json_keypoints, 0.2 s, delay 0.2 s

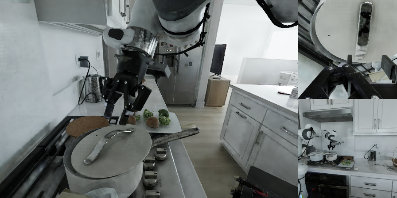R 494 393 234, -5 44 -89, -100 -9 0, 50. Camera 225 584 408, 61 -71 -35, -75 -66 5
{"arm": {"points": [499.3, 339.5, 341.1, 528.7, 396.1, 233.6, 458.9, 389.5, 233.9]}}

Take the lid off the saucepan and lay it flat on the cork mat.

{"arm": {"points": [501.9, 341.9, 342.8, 531.6, 399.9, 236.1, 461.9, 393.0, 235.9]}}
